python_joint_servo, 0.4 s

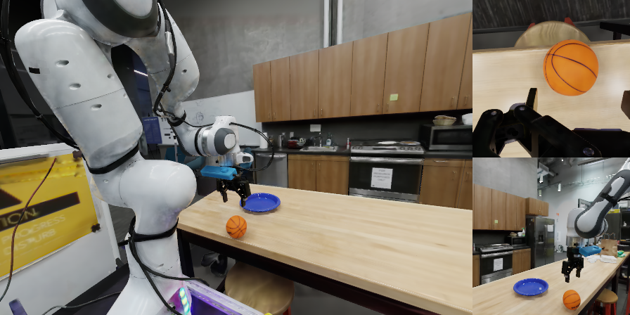R joints 6 -22 -11 -165 -8 146 10, 346 -24 141, 1 0 -100, 14 99 0, 88. Camera -245 -382 477, 85 48 -21, 47 -88 -9
arm.servo_j([0.100, -0.388, -0.197, -2.886, -0.140, 2.547, 0.167])
arm.gripper.move(0.088)

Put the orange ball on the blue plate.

arm.servo_j([0.119, -0.235, -0.213, -2.899, -0.128, 2.710, 0.162])
